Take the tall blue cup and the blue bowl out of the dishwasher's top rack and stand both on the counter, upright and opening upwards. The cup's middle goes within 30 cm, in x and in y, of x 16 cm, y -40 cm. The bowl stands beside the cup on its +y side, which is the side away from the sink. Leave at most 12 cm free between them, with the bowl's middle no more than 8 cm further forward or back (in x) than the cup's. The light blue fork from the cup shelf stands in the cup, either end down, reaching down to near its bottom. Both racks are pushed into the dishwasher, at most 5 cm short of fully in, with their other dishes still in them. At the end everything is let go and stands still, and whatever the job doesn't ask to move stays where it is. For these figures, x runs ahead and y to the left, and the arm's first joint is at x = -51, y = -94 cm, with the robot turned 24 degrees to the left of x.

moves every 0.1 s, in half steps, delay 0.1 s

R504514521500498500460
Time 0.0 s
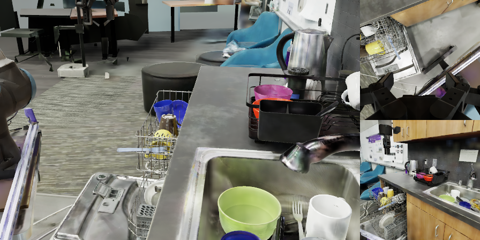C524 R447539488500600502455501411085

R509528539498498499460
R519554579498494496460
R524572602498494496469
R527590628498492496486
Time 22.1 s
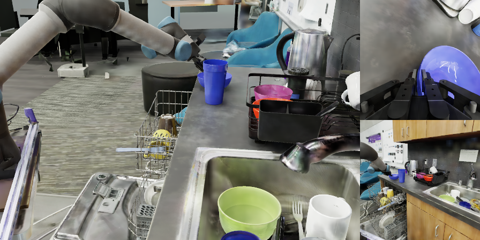C524 R536610605567570476511459410007

R500506497
R500504497
hold
hold
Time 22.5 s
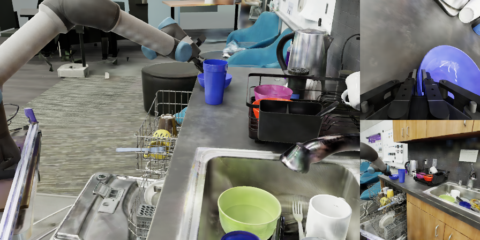C524 R537611605567570476511459410007

hold
hold
R500502500500500500529
R500500500500500500529
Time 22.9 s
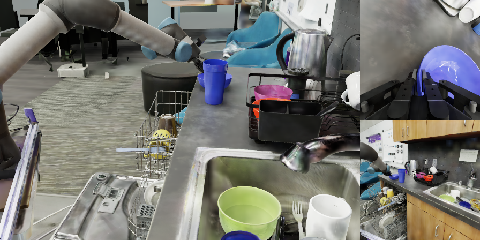C524 R537611605567570476511459410007

R485484506500500500529
R469468512500500500515
R442450511
R425440507
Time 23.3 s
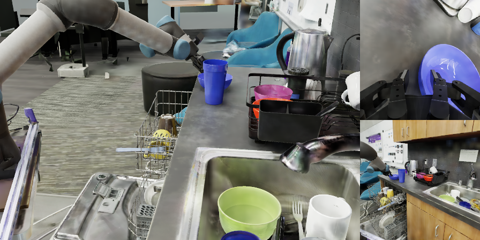C524 R534610606567570476511459410036

R401454479501502498500
R387472454501504498500
R371488432501506496500
R367486428501506496500
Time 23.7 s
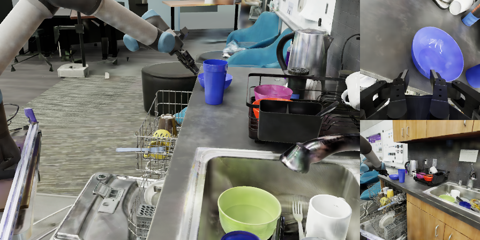C524 R518604602566570475510458410036

R365490424501506496500
R367492424502506497500
R370506420502506497500
R372516417502506497500
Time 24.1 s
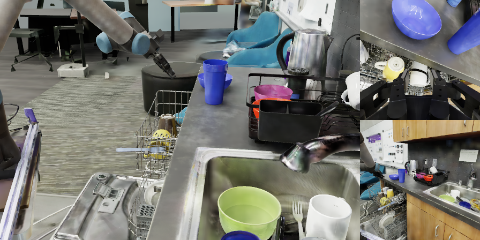C524 R494603588567569472506458409036

R379534415501506496500
R385546414501506496500
R396562412501506496500
R401570412502506497500
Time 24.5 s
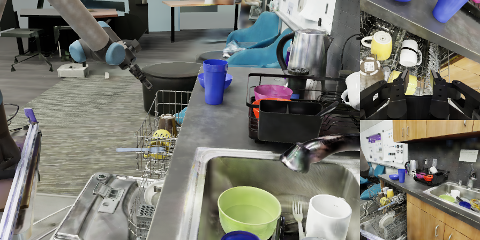C524 R469612570566568469501458409036

R410582413502506497500
R416588415502506497500
R425596414501506498500
R427602413500506497500
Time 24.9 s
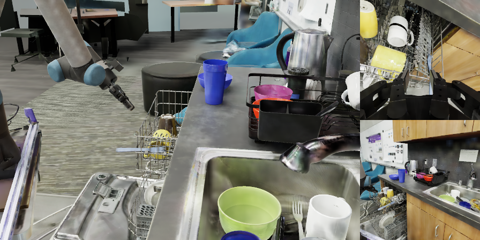C524 R453627553566568467497459409036

R434598421
R441592429500504497500
R458566449
R470546463501504498500
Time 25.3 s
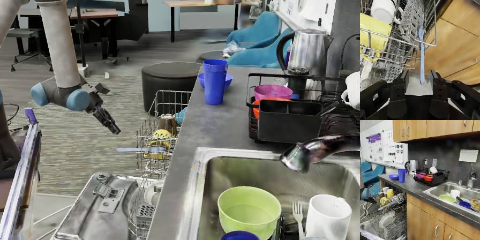C524 R441645539566567465494459409036

R486520485
R494508495
hold
R500498503
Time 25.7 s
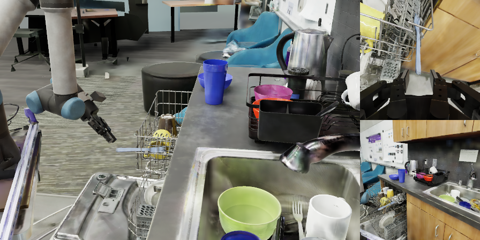C524 R438649535565567464492459409036

R500498503
R502498504
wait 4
R504506498490500500500
R510512497479500502500
R522526494460502503500
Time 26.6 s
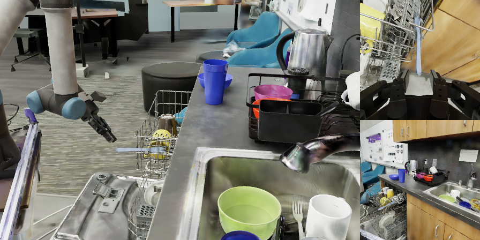C524 R439650535565565462492456410036

R529534492448502503500
R535540483448502503500
R537538477453502503500
R532530474472502501500
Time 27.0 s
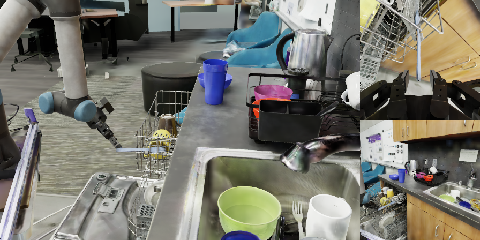C524 R444655533564552444492431428036

R527522478480502500500
R514512485492500501500
R506506495
hold
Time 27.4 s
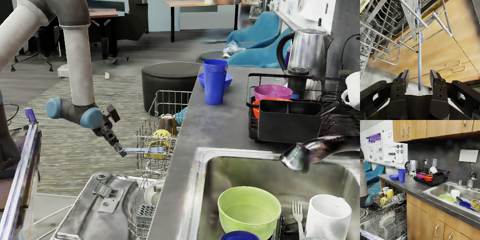C524 R448659530563546437492423436036

hold
hold
R500502500500502500464
R500502500500502500464
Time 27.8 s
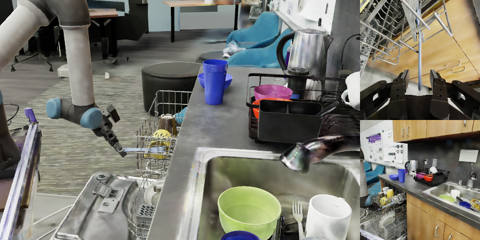C524 R448659530563546437493423436036

R500500500500500500467
R500498500503500500483
hold
hold
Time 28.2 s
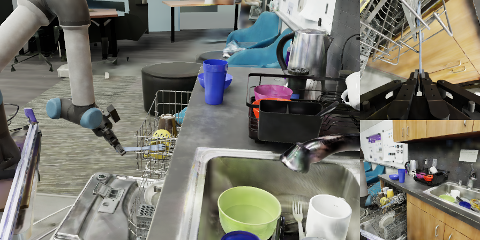C524 R448659530563546437492423436003

R488494503
R477486508
R469480512
R472480511
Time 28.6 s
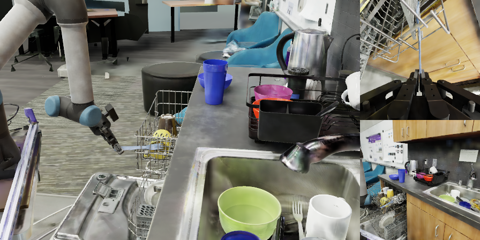C524 R446658531563546437492424436003

R482488507
R493494502
hold
hold
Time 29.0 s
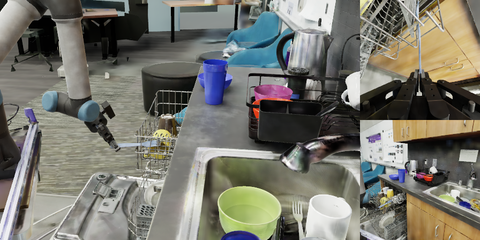C524 R443656532563546437492424436003

R480490500501500508497
R463480500501500516497
R434460498503498530497
R418450496501496538497
R405430487493484547497
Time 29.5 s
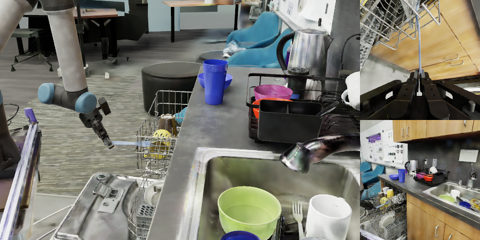C524 R435652531557554438502424435003

R407418478483472550497
R426400475475460551497
R445392477471456548497
R494382488473460542497
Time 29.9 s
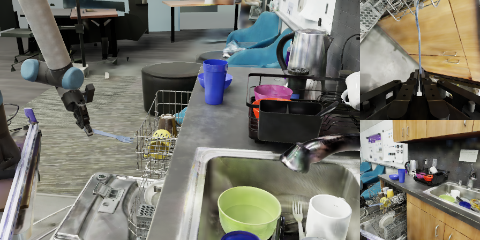C524 R420636528549564440537423448003

R532376497477464535497
R573370509480470530497
R586370512481472528497
R596368514482474527497
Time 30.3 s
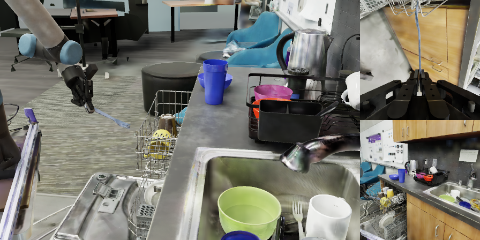C524 R426614527547566441563428470003

R596366514482474527497
R596364514482474527497
R594366515482474527497
R596366514482474527497
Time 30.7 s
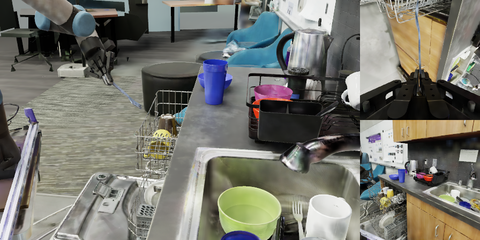C524 R443590530545567441578438490003

R596366514482474527497
R599368514482474527497
R598370516482474527497
R607382517482474527497
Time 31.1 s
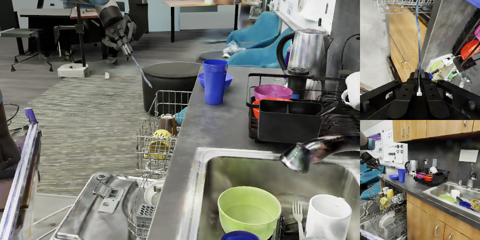C524 R461565533543568441588453510003

R613392519482474527497
R626408522484474525497
R632420524484476525497
R640440527485478524497
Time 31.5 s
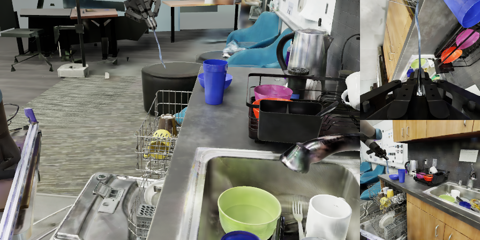C524 R482546536542569441591470529003

R643452529485478524497
R647468530486480522497
R650478529487480520497
R643486529488482519497
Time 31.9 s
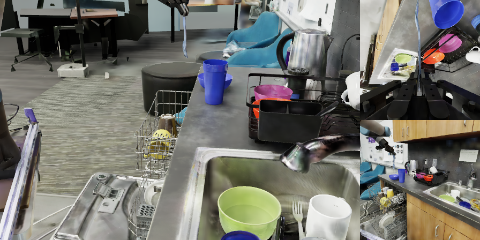C524 R508537542540569440589486543003

R634488528490484517497
R597492520490488513497
R570498513493492510497
R531502505496496505497
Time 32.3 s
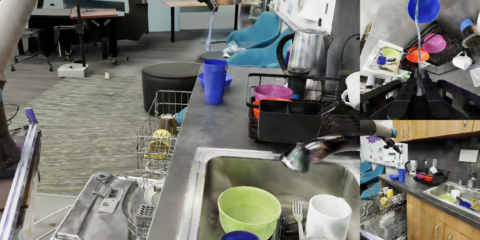C524 R530535546539569439586497552003

R516502502
hold
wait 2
R509520494
R516538489498502499497
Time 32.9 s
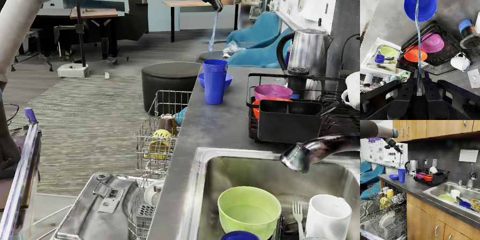C524 R532535547538569439585499553003

R515572486497502498497
R514594488
R508612493
R505612496
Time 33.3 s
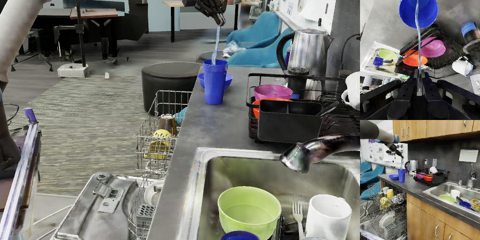C524 R535546545539568438585499552003

R500612500
R500610500
R498588499
R498568499
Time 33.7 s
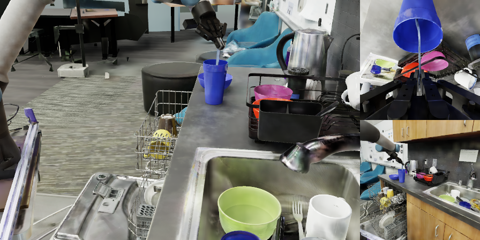C524 R535567545539568438585499552003

R500548500
R500542500
R500526500
R500514500
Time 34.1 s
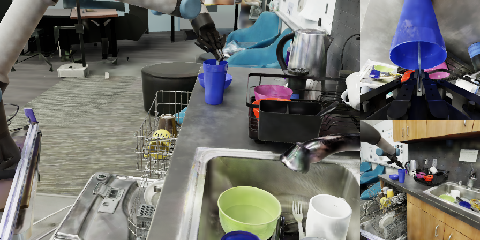C524 R535576544539568438585499552003

R500504500
hold
hold
hold
R500502500500500500523
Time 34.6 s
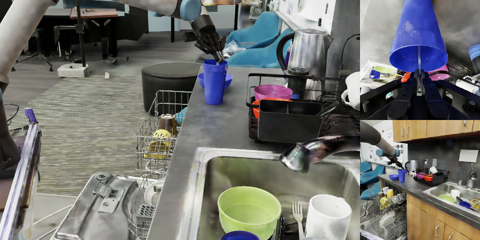C524 R535577544539568438585499552003

R500502500500500500523
R491484516500500500522
R480468530500500500509
R460458547506504495500
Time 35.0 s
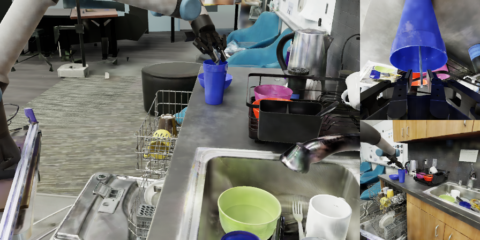C524 R534576546539568438585499552026

R445458551513508490500
R413480553532518477500
R393502550547526470500
R367522551563536459500
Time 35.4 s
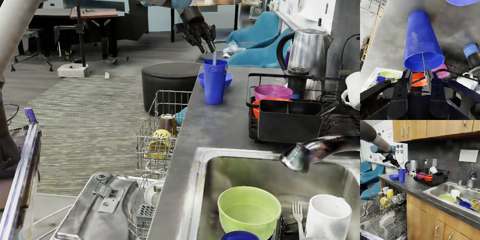C524 R523572554540572443588486545026

R358524554568538456500
R349532555572542454500
R354534556572542454500
R367548555575542453500
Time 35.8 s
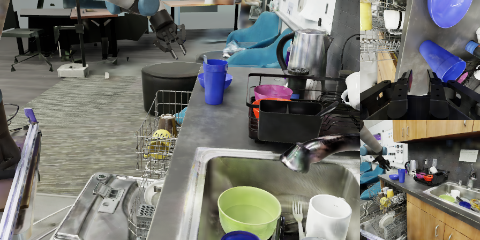C524 R498578564550579464586450509026

R378560554574542451500
R395580551576542452500
R406590550575542453500
R421606546575542453500
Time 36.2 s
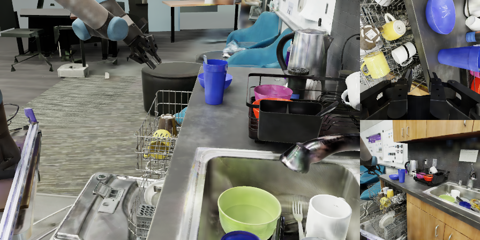C524 R476590573567573485563434459026

R429616545573542452500
R442630544573544452500
R451640543572542454500
R461646539571542455500
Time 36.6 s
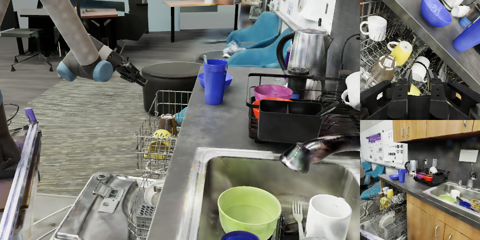C524 R464612581584554495527449418026

R467648538571540455500
R473628532561534461500
R477610528552530467500
R484572521534520478500
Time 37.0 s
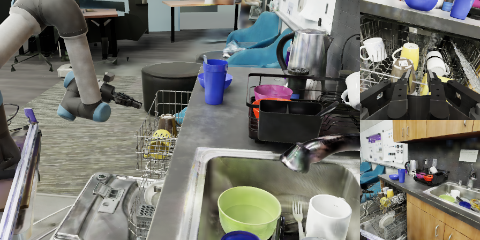C524 R459637588594533491496485401026

R489552514525514484500
R494522508510506493500
R496510505507502498500
hold
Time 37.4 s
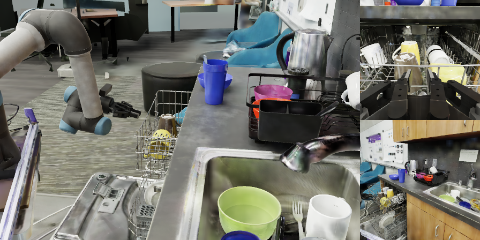C524 R457646590596525487487499401026

R500498503
R500496503
R500496503
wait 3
R518502499
R538504496
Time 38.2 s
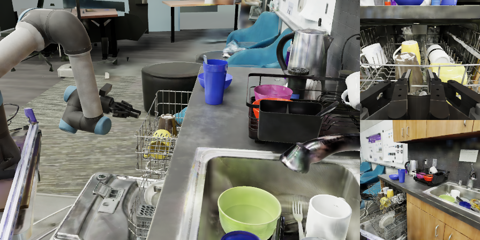C524 R457646590596526488487500401026

R549506494
R545506493
R539506494
R538504493
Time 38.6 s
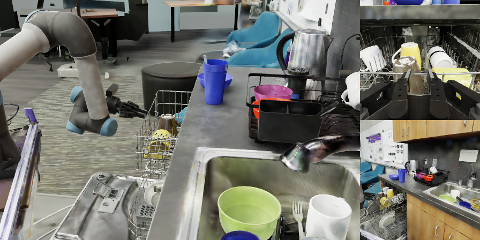C524 R465646589596525488487501401026

R558504489
R581504485
R609506481
R620506480
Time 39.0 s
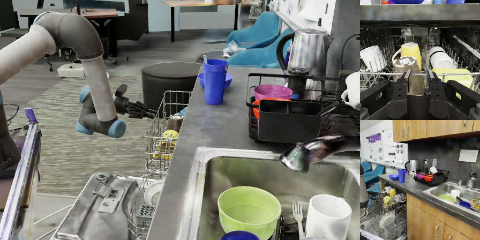C524 R473646588596526488487501401026

R630506477
R630506477
R630506477
R628506478
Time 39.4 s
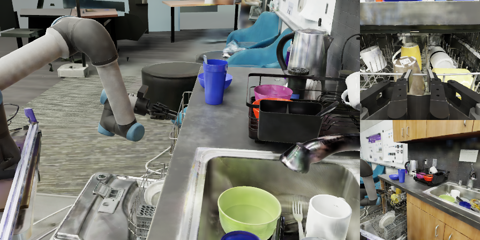C524 R499646585596525488487501401026

R621506478
R613506479
R585506483
R561508488
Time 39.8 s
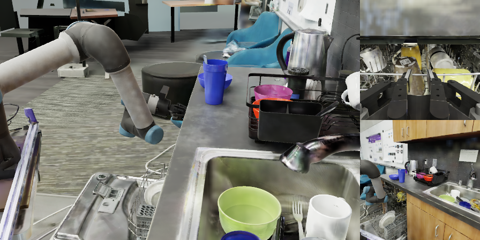C524 R520646581596525488487501401026

R528508493
R512508494
R501508496
R500508497
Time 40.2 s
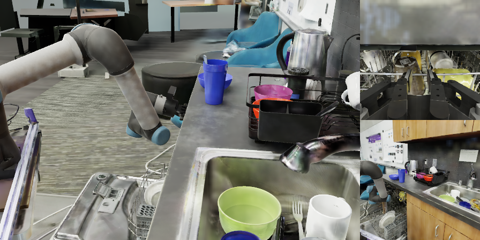C524 R525646581596525488487501401026

R500506497
R500506497
R500506497
R500504497
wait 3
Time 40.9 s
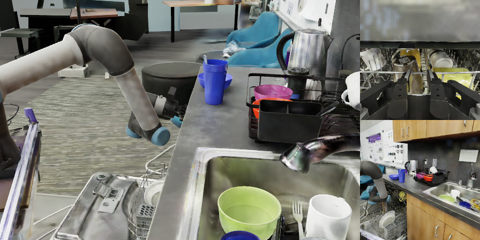C524 R525647580596526488487500401026

hold
R480510503499500502500
R462518504499500504500
R421536509500500507500
R396546510503500510500
R372560512503500512500
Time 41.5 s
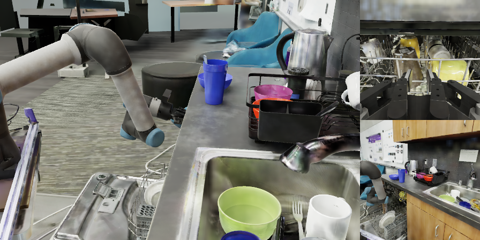C524 R516652581595529487487499401026

R367566511502500514500
R368574509504500515500
R370580508504500515500
R376592500504500518500
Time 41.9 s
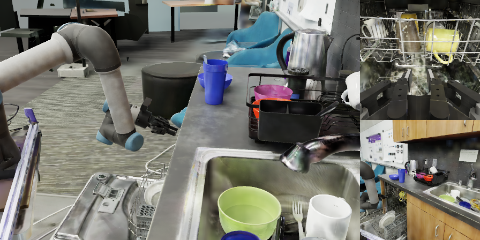C524 R496663582592537488487499401026

R378598496501500518500
R387608488503500520500
R392614487504500521500
R402620482503500522500
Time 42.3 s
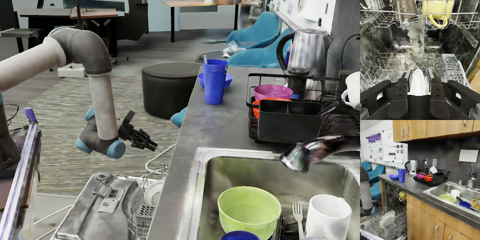C524 R472683581586549488487499401026

R404622481503500522500
R411624479502500521500
R415626477503500520500
R429628475502500517500
